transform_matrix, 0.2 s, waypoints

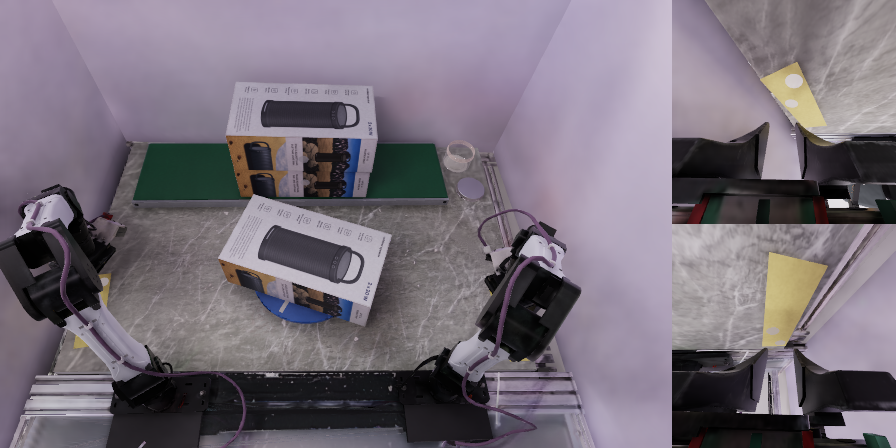R 144 -500 57, -11 -18 -98, 25 -96 15, 43. L 244 527 61, -11 18 -98, -38 -92 -12, 43. Camera -184 -18 956, 55 -6 -83, -4 -100 5
right matrix: 0.961 0.252 -0.112 0.144 0.230 -0.956 -0.182 -0.500 -0.153 0.149 -0.977 0.057; gripper: 0.043
left matrix: 0.918 -0.383 -0.105 0.244 -0.362 -0.915 0.176 0.527 -0.164 -0.124 -0.979 0.061; gripper: 0.043

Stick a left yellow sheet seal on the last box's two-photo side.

right matrix: 0.962 0.248 -0.111 0.144 0.226 -0.958 -0.179 -0.499 -0.150 0.147 -0.978 0.057
left matrix: 0.905 -0.405 -0.130 0.241 -0.382 -0.909 0.169 0.525 -0.186 -0.103 -0.977 0.054
